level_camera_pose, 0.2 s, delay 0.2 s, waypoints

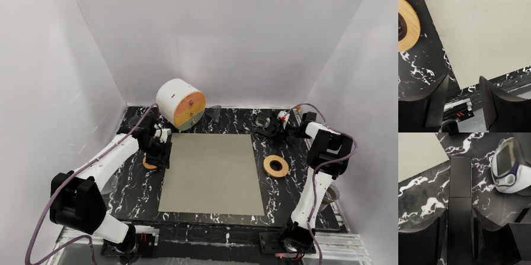R 380 774 591, -75 45 48, 52 -5 85, 34. L -177 683 368, 28 94 21, 94 -23 -26, 44. Camera 817, -2 78 62, 100 3 0
R595693398425545548552495585034 L456671342528594521594477474044

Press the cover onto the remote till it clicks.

R595699396425547547553500585018 L456671342529594521594477474044
